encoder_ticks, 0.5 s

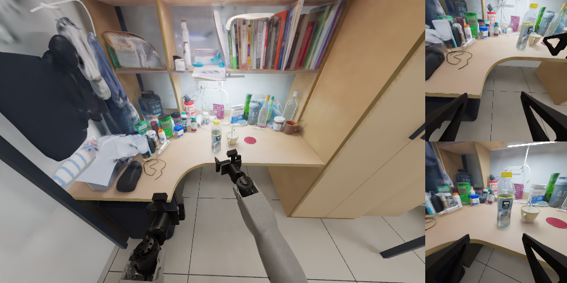R joints -7 -2 19 100 -4 -21 0, 680 1 133, 94 34 -7, 35 -94 0, 89. L joints -28 5 2 -135 9 35 -3, 453 233 103, 95 -2 -32, 0 -100 4, 89. Torso joints -415. Base. Camera 155 59 642, 79 0 -61, 0 -100 0
1966,2031,2267,3189,2005,1812,2050,89,1729,2102,2066,517,2146,2445,2011,89,-415,0,0,2048

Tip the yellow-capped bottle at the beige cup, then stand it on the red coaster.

1966,2031,2267,3189,2006,1811,2051,89,1729,2102,2066,517,2146,2445,2011,89,-415,24,0,2048
